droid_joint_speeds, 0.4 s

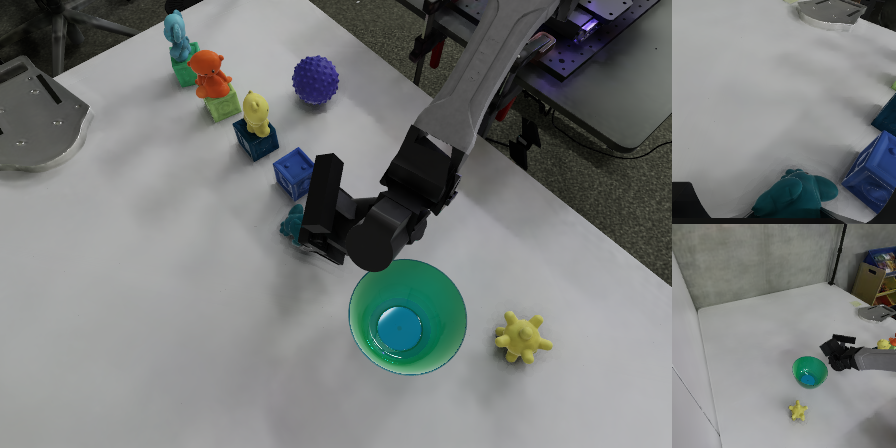R joints 13 168 130 -19 54 43, 601 15 28, 49 -72 -49, -78 -62 13, 47. Camera 756 258 627, -29 -34 -89, -75 66 -1

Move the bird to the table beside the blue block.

[0.00, 0.00, -0.01, 0.00, 0.01, 0.00, 0.43]
